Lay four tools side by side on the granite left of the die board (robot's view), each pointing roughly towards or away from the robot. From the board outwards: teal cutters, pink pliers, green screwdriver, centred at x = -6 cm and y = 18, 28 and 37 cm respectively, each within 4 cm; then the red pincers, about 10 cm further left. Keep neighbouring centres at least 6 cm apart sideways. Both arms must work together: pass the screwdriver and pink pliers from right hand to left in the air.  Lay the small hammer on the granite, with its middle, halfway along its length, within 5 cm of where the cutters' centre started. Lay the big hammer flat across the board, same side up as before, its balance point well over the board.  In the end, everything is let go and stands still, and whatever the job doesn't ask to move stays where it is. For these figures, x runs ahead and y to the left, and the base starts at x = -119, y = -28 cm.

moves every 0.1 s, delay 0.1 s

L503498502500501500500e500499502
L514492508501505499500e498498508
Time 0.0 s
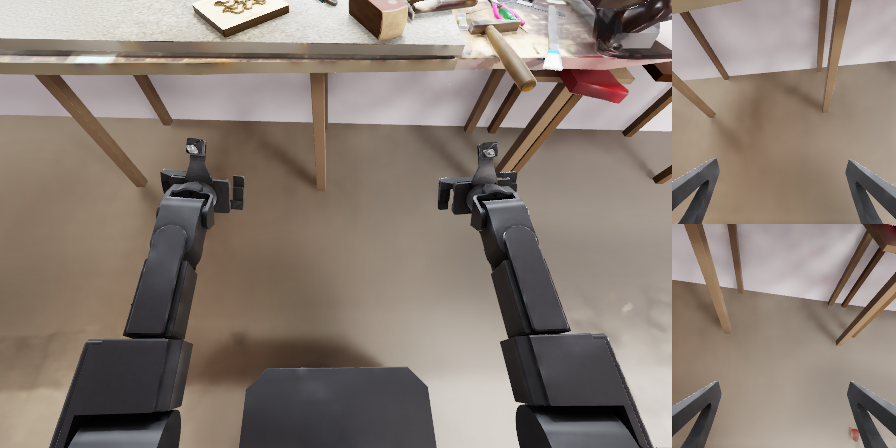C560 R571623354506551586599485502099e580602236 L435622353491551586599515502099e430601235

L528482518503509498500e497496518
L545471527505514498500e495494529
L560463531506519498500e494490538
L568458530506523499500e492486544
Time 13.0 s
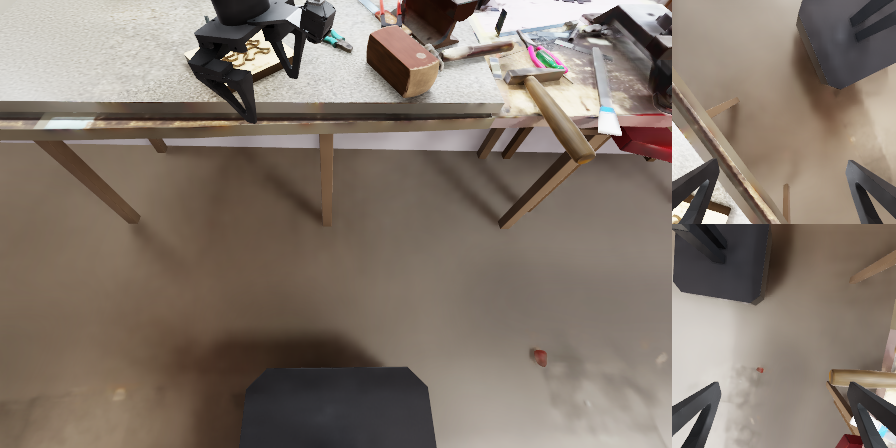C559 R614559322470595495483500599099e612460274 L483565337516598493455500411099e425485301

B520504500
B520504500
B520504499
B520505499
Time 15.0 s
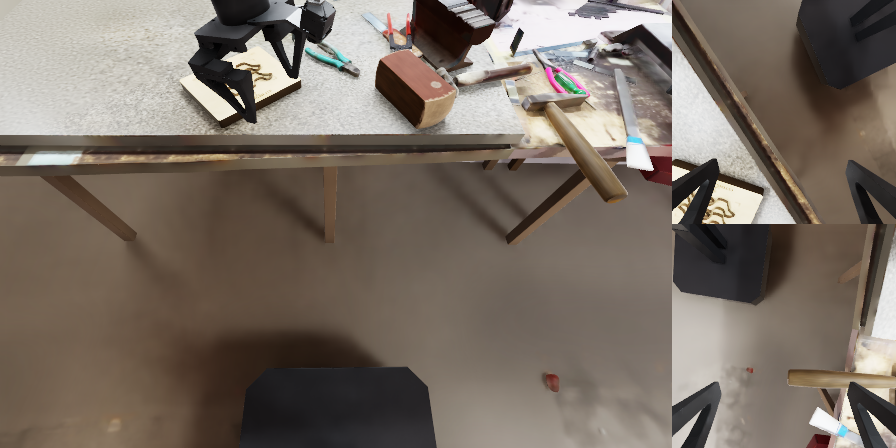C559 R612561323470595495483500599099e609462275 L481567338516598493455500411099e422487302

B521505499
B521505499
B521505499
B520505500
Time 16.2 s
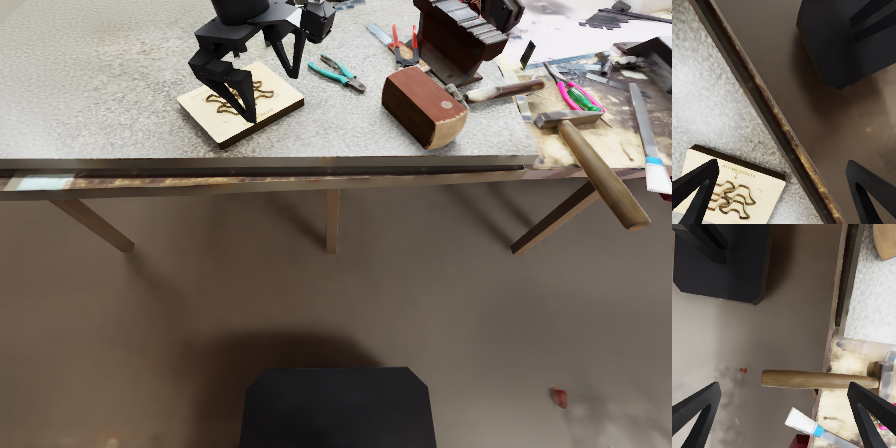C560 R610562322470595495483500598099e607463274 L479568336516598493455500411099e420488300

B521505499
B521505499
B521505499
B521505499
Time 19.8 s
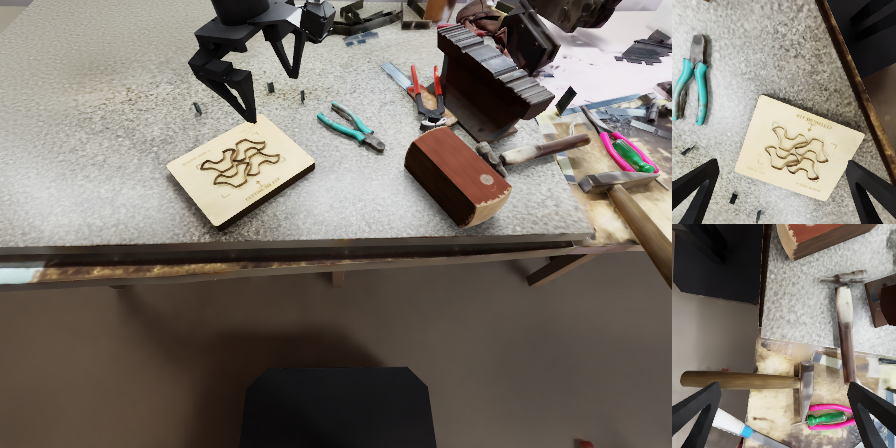C560 R611566322470595496484500599099e608467274 L480572337516598492454500411099e421492302

B520505499
B520505499
B520504500
B520504499
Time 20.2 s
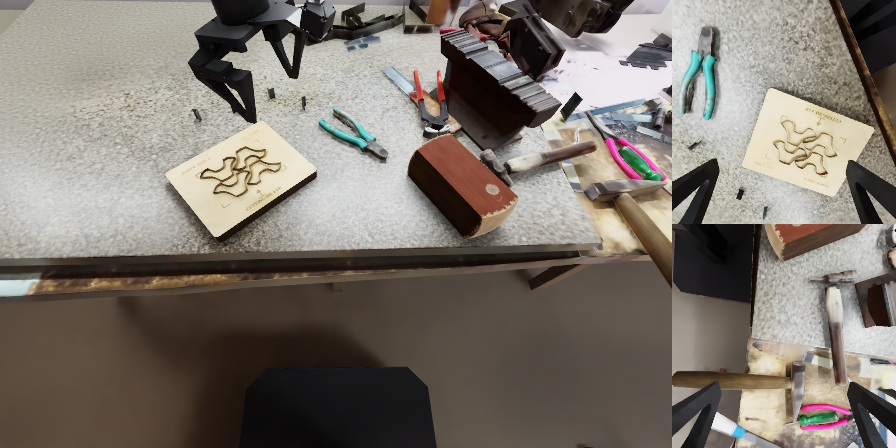C559 R612559326470595495483500599099e609460277 L481565340516598493455500411099e422485305

B520504499
B521505499
B521505500
B521505499
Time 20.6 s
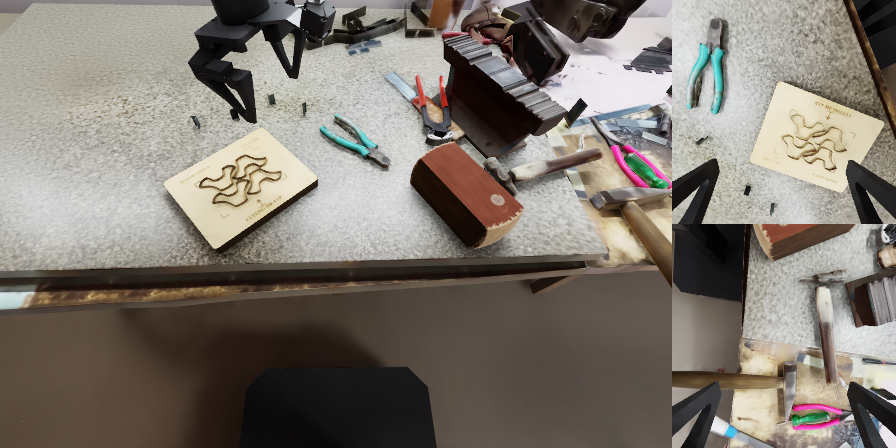C560 R611559323470595495483500599099e608461275 L480565337516598493455500411099e421486301

B520505499
B515504500
B510503500
B506502500
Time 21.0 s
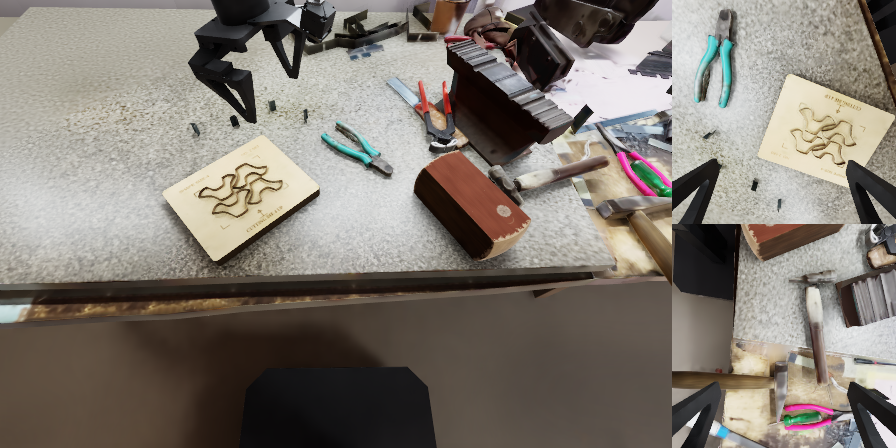C561 R611557325470595495482500598099e609459276 L481563338516598493455500411099e422484302

hold
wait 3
R502499500501501500500e501499499
R508496500503503499500e504497492
R516491500507507499500e509494483
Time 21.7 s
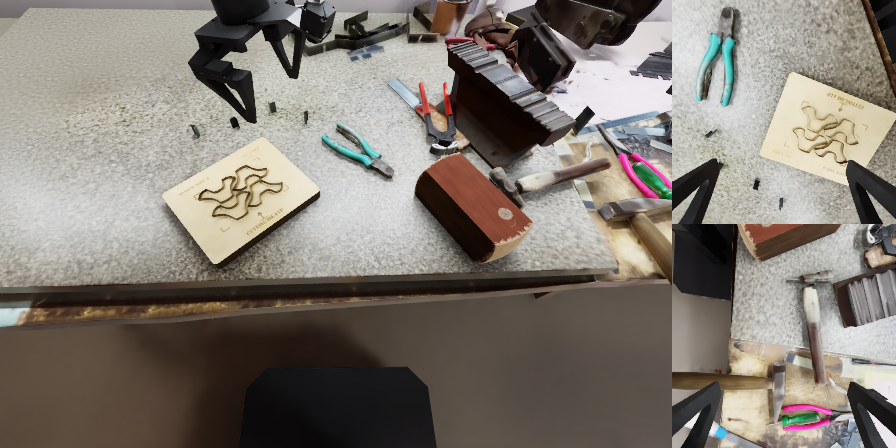C559 R610559325471595495483499599099e608460275 L479565338516598493456500410099e420485302

R524485501512510499500e514491471
R533483497515514498500e520491461
R537485493516518499500e524494455
R541486489517520499500e526497449
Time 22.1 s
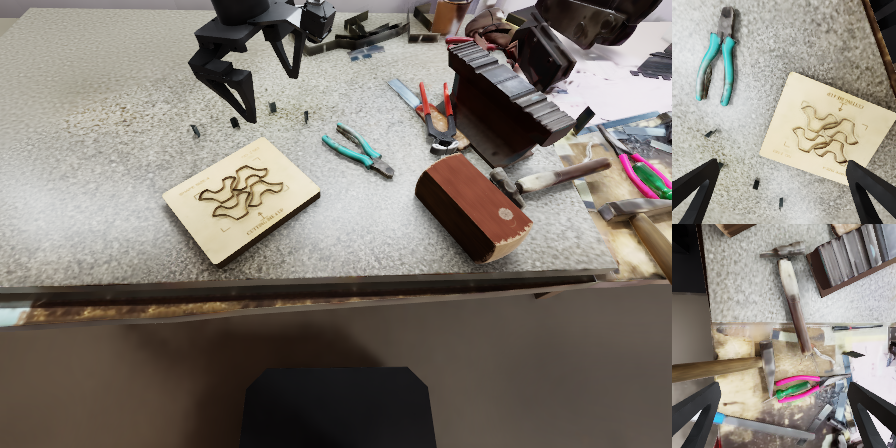C559 R620554326476596517498482598099e613457266 L479565338516598493456500410099e420485302

R543488487518523500500e528502445
R542493484518527502500e529508443
R541500481516529504500e530516444
R537508478513530506500e530523446
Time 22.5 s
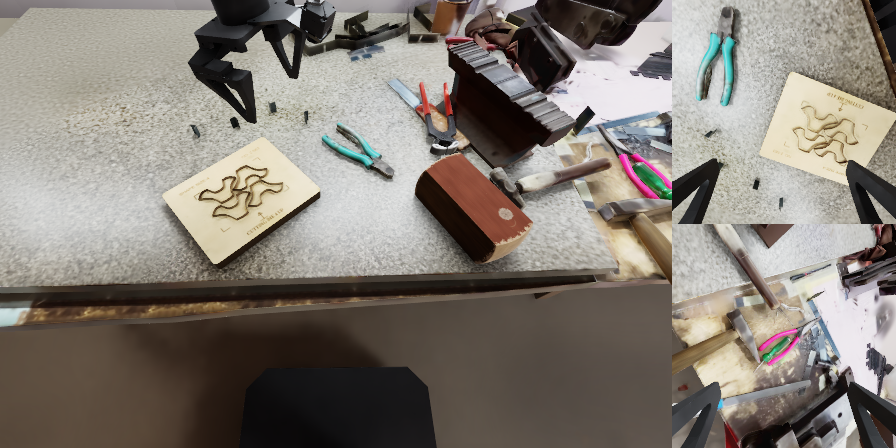C559 R639548323490587548531457585099e623459246 L479565338516598493456500410099e420485302

R531517477511531509500e529530450
R521525478508531511500e527535456
R511534479504529513500e526540463
R498539482501526516500e524543471
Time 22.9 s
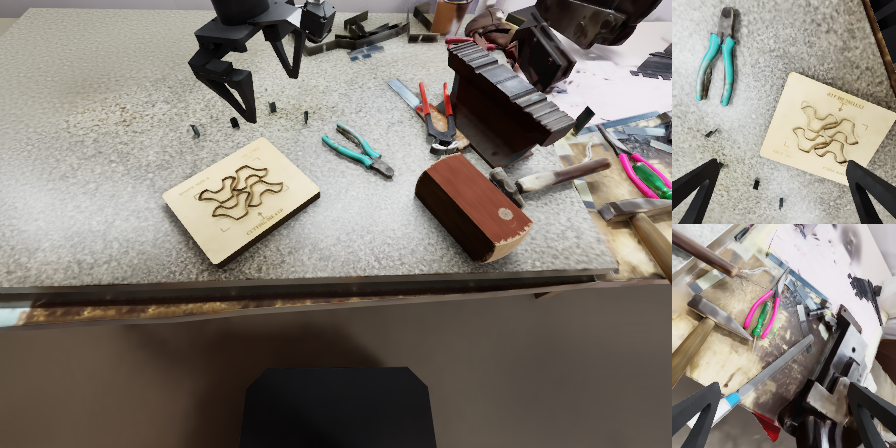C559 R655554315509579560569452554099e634469228 L479565338516598493456500410099e420485302

R487542486498524518500e521544480
R477543490495520518500e518543488
R469541494493516518500e516541495
R463536497492512518500e513537501
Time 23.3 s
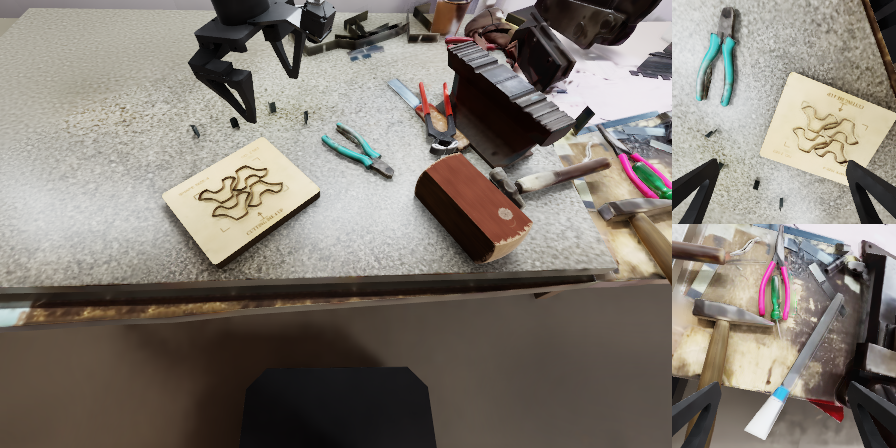C559 R653570309512585551593472525099e641485220 L479565338516598493456500410099e420485302

R461530499491509516500e510531505
R463524500491506513500e508526507
R466517502493503511500e506521508
R472511503495502509500e504515507
